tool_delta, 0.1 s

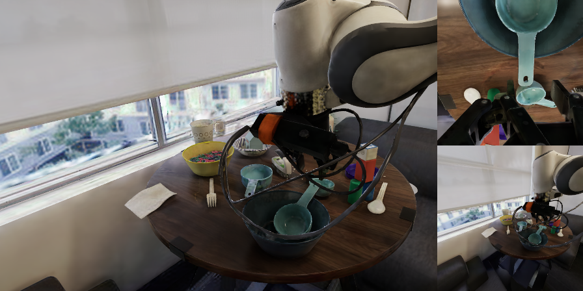R 177 289 508, 18 95 25, -70 -6 71, 46. Camera 423, -3 39 92, 100 9 0

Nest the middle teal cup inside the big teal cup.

R497500525500500500499
